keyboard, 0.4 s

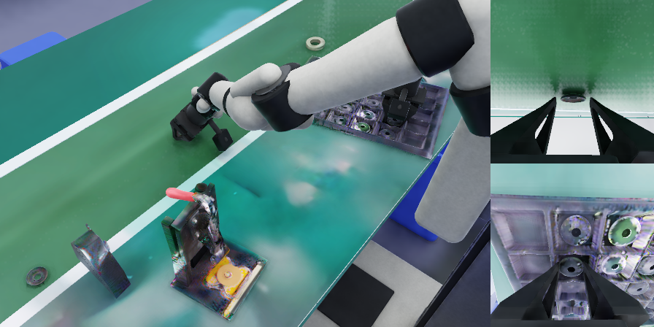R 397 747 857, -3 100 -5, -91 0 41, 39. L -160 747 816, -49 82 29, -51 0 -86, 55. Camera 762, 0 73 68, 100 0 0

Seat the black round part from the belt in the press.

R> f1 s1 i2 l1 z15 L> f1 x27
